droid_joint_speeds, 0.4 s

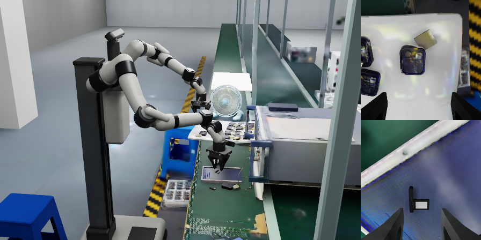R joints -33 30 -41 -90 -36 66 -78, 501 -209 36, 0 -1 -100, 84 -54 1, 32. L joints -46 71 -57 -123 -15 28 -71, 398 235 129, 0 0 -100, -98 20 0, 56. Camera 480 -1756 828, -9 93 -34, 100 10 0

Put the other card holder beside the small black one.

[0.03, -0.02, 0.01, 0.02, -0.01, -0.02, 0.03, 0.63, 0.00, 0.00, 0.00, 0.00, 0.00, 0.00, 0.00, 0.37]
